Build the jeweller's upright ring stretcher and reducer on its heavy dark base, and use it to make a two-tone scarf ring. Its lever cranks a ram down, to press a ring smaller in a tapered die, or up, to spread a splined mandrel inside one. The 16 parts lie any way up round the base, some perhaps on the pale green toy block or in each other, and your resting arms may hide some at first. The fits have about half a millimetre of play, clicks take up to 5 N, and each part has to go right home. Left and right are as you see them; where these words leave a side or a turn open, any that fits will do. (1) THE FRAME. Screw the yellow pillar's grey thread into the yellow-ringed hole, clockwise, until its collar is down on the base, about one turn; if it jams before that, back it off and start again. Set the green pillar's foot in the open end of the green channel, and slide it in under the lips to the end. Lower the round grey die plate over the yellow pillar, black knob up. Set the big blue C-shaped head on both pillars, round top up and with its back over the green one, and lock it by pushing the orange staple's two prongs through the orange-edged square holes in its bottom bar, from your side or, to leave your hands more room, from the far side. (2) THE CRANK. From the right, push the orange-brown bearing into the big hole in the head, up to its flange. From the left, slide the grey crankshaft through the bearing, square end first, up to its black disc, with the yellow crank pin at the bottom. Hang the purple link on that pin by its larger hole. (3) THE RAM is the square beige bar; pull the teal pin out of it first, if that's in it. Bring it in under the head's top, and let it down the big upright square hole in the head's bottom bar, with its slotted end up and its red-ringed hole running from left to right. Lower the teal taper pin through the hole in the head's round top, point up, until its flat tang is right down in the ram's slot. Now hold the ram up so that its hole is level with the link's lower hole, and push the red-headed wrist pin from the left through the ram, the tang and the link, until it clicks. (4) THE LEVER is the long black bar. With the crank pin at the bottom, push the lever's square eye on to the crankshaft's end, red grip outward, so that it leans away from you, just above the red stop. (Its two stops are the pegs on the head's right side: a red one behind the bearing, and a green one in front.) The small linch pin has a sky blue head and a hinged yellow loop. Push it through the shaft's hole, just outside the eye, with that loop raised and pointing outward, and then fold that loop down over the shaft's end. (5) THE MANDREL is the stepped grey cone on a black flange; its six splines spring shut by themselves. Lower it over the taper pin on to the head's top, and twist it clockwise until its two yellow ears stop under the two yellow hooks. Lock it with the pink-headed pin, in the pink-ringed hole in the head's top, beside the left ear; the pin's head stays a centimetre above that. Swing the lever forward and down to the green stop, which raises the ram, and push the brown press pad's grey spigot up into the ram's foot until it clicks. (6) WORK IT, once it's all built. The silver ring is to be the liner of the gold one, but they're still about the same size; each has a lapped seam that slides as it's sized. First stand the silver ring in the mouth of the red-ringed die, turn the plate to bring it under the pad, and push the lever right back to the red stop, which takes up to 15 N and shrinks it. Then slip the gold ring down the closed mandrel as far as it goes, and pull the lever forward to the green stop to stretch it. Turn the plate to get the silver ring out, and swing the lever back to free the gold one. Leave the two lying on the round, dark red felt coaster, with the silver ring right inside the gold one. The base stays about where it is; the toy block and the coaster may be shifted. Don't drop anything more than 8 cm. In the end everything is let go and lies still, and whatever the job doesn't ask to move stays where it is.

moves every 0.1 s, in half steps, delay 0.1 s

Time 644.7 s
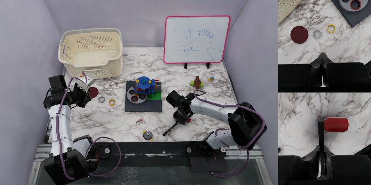C560 R560728333521597514566497425010 L442690352545567559580499440000

R490478510
R489478513
R489482513
R493488507
R497494502
